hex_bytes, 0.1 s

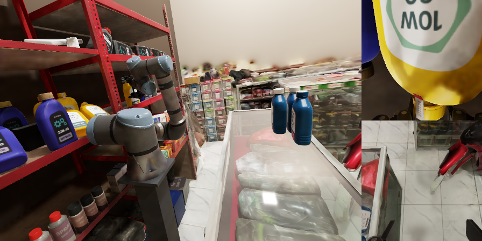R 742 -77 638, 17 88 44, 95 -2 -32, 88. L -350 -28 1112, -57 -26 78, -81 1 -59, 38. Camera 178, -4 27 96, 99 16 0

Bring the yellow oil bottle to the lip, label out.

8008008008008008000007FB8017FF800800800E97
